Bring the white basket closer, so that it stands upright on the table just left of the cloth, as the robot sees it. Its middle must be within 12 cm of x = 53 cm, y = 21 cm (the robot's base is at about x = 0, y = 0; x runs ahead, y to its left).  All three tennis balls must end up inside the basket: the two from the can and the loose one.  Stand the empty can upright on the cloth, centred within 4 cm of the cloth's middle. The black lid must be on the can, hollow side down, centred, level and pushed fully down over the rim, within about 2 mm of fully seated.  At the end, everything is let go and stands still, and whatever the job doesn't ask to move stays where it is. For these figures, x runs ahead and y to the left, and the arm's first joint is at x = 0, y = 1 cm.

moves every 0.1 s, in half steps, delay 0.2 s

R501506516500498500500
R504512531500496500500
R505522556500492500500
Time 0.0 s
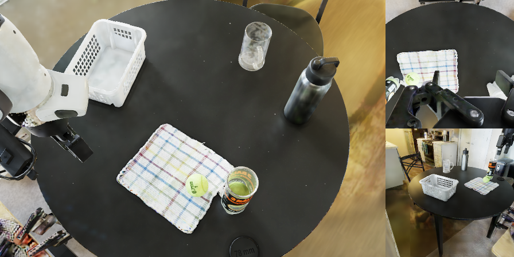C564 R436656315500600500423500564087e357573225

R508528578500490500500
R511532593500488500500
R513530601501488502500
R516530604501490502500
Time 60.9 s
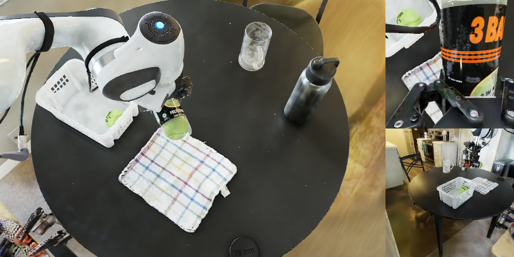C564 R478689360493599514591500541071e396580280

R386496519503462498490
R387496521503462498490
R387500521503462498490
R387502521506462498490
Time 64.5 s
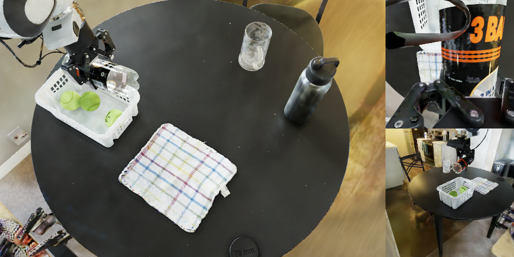C564 R441673370521597488554499584071e382574272

R462508493506492513490
R462514493504492509490
R465514494504492509490
R466512496504492509490
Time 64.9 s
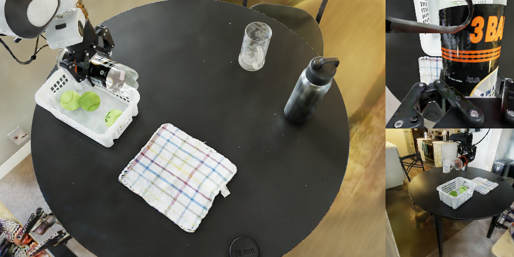C564 R440670370514599492554500584071e383573269

R472508497504494507490
R480502499505496504490
R488500500
R496498501
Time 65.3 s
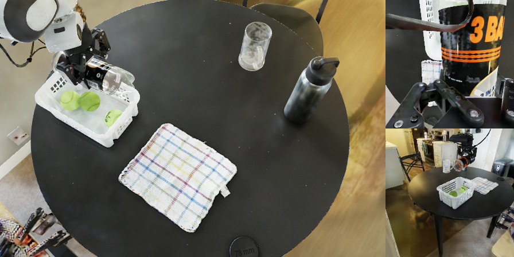C564 R437671369511599492552501586071e383573268

hold
hold
R504502502
R504502502
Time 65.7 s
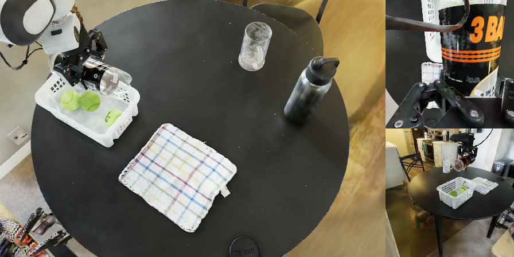C564 R436671369510599494551500586071e383572266

R504502502
R504502502
R504502502
R504502502
R504502502
R504502502
R504502502
R504502502
R504500502
R502500503
R502498503
R502498503
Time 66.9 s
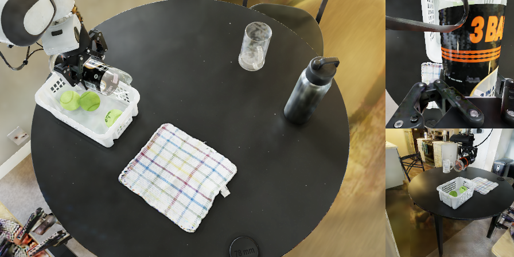C564 R436671369510599494551500586071e383572266

R502496503
R513502494507502507490
R522510486513504516490
R536520474522506524490
R543528460530506531490
R544532450533508536490
R541530445537508538490
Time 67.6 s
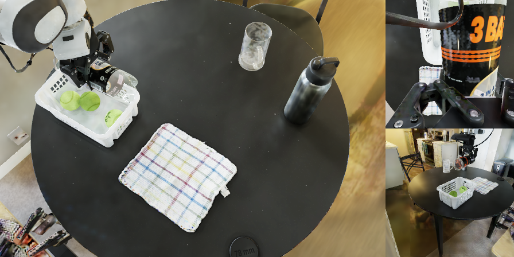C564 R440672369503600501554498584071e384572266

R533526445537508538490
R530524447538506537490
R527524449538506537490
R529524453538508537490
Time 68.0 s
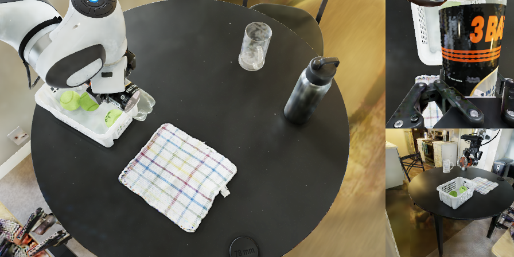C564 R449677362484597518560495580071e388572264

R530528452538508537490
R532530453537506538490
R533532455535506539490
R535534458535506539490
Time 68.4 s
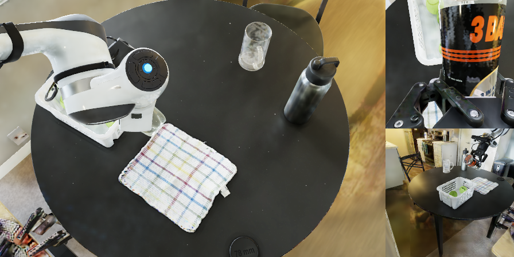C564 R457681355467585542566489574071e392573264

R538532463535506539490
R542530466535506539490
R546530468535504539490
R549530468535504539490
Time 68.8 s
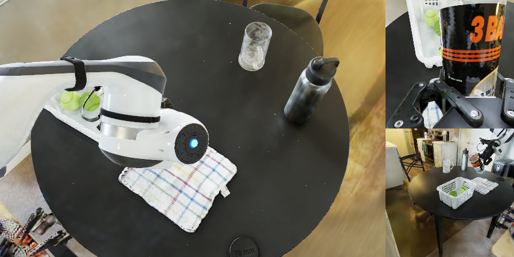C564 R464685348455567559573489568071e400577269

R549532468535504539490
R550532470535506539490
R548532471536506541490
R548530471536504541490
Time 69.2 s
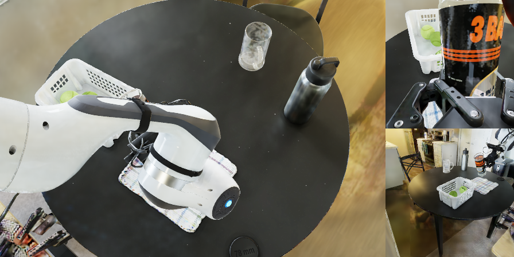C564 R472689341448546572578491562071e412586276

R549532468539504541490
R550536467539504541490
R545550471536504536490
R539562475532502534490
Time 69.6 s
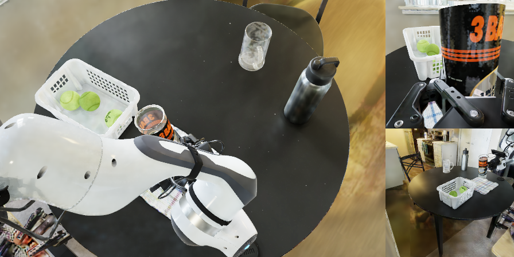C564 R479694336446522581583495556071e428599278

R525564486522498524490
R512560497515496516490
R503548505508494509490
R498534508506494506490
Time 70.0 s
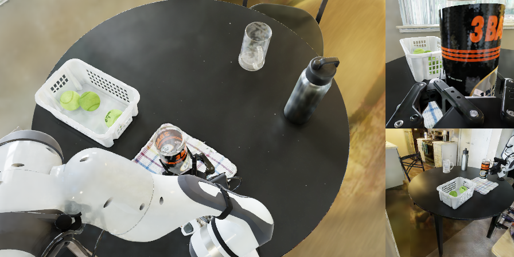C564 R484704332448506585585499553071e439613277

R498512508505494504490
R499504506504496502490
R498504504
R497502502
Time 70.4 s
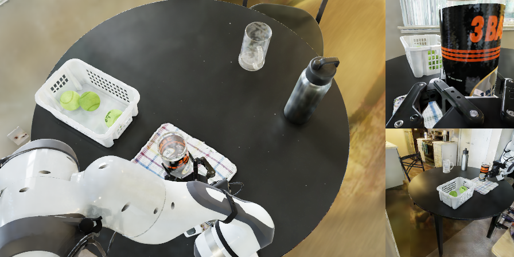C564 R485710332446503584584500554071e443619277

R497502502502498503517
R497502502502498503517
R496502501502498503517
R496502501502498503511
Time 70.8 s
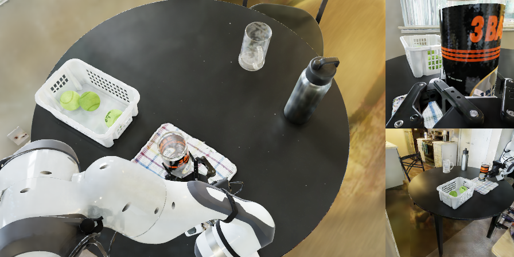C564 R485710333446503584584499554076e444620276

R497496499
R499492498
R498488497
R498490497
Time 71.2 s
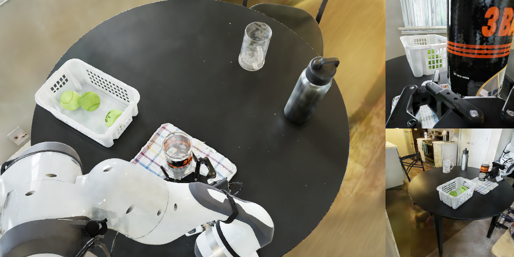C564 R485711333446502584584500554087e444621276

R496494498
R496496498
R496496498
R496496498
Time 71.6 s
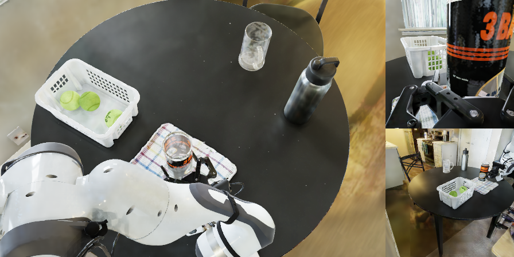C564 R485710333445501584584499555087e444621276

R506494487
R515492476
R528490458
R538488444
R544482436
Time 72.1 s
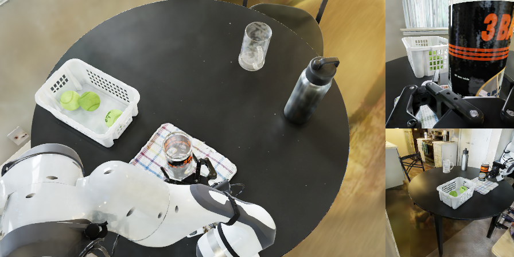C564 R485710331445501584584499555087e445621275

R546480434
R539456443
R533436455
R525424469
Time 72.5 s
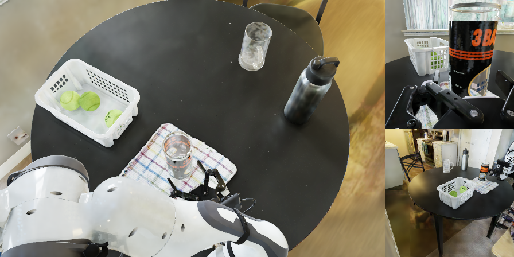C564 R491706322446500584584499554087e447621270

R517418479
R511440491
R503466498
R498488501
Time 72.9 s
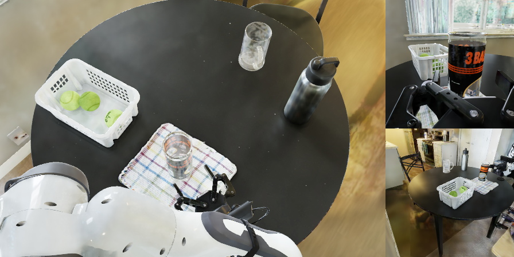C564 R496694316445500584584499555087e447618266

R497500502
R496504501
R497504502
R497504502
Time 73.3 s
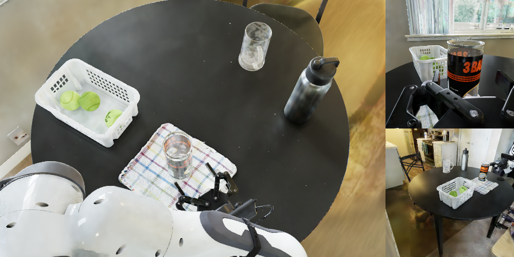C564 R496692316445501583583499555087e446616265

R497504502
R497502502
hold
hold
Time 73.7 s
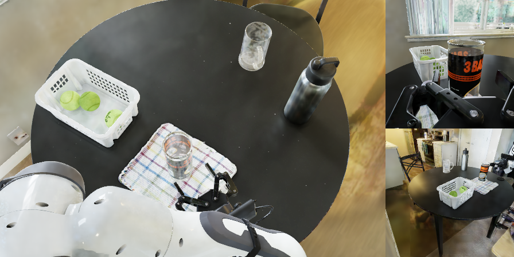C564 R496693316445501584584500555087e446616265

hold
hold
hold
hold
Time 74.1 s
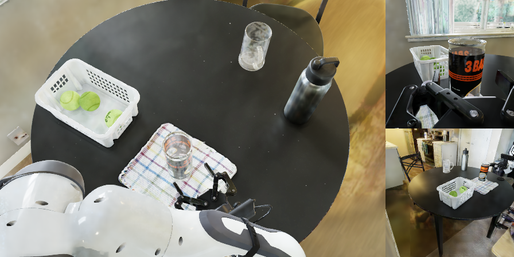C564 R495693316445501583583500555087e446616266

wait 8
R507504493495494492500
R513510484492490484500
R525518472486482471500
R530526461482474462500
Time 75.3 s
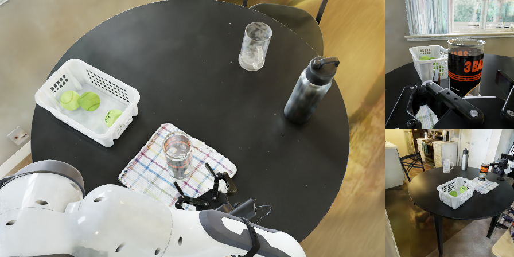C564 R496693315445502584584500555087e446615266

R535532455479470454500
R540536455478466452500
R542542454477466450500
R543546453477464450500
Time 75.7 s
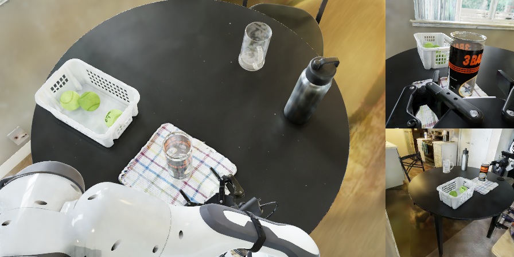C564 R499694311440516579578491561087e445615265

R544550450477464450500
R543550448477464453500
R544552447477462453500
R544550447477462453500
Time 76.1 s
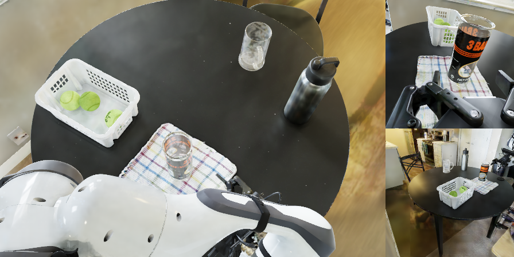C564 R505696305437537568567481572087e445615266

R547550448477462453500
R547548448477464453500
R546546446477464453500
R546540446477464453500
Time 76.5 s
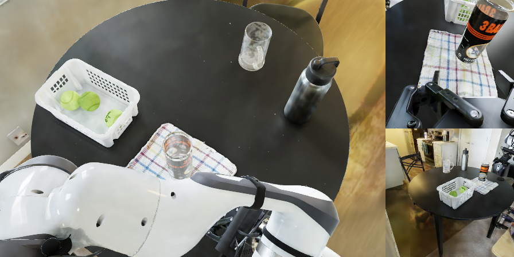C564 R511701298440560553549475584087e444614269

R543534446477464453500
R542530447478464455500
R537528447478464455500
R534528447479466456500
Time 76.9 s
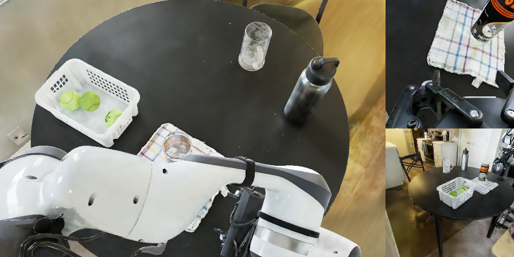C564 R518706291449578537531476592087e441612273

R532528446479466456500
R530526447479466456500
R528526448479464456500
R527526449480464458500
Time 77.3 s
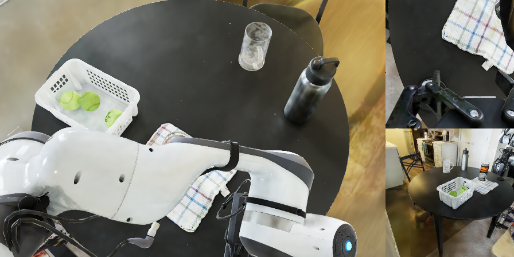C564 R525710284464591522513481597087e436609278

R527532449480464458500
R528538448480464458500
R523544454482468464500
R515546464484472472500
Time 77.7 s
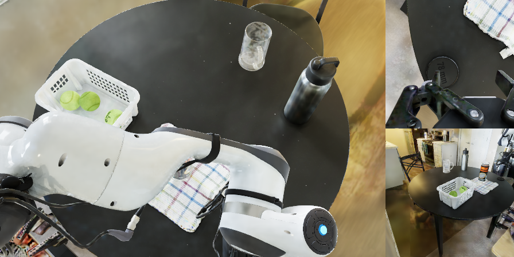C564 R531715278483598510497489599087e431605282

R510542472486476478500
R510534479489480483500
R508522487492482488500
R510520493495486492500
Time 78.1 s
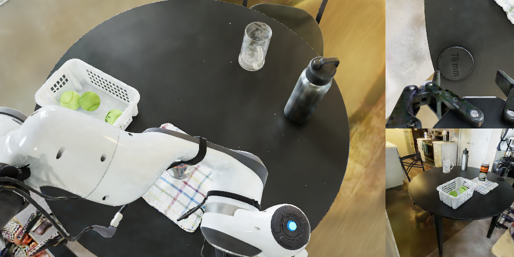C564 R533721273494600503489496599087e428604285

R511520498497488495500
R510522501497488495500
R511526502498488497500
R511528502498488497500
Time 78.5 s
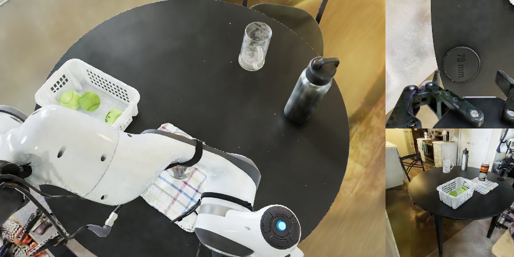C564 R533723272498600501486499599087e428604286

R513530501499488496500
R514526500499490496500
R516522499498490497500
R517516501498490497500
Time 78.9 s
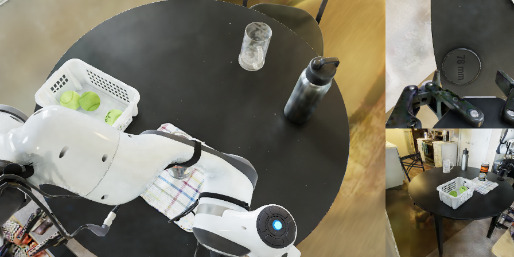C564 R532725272498600500485499599087e428604286

R517514501498490497500
R518514502499490498500
R516514502499490498500
R516512502499492498500
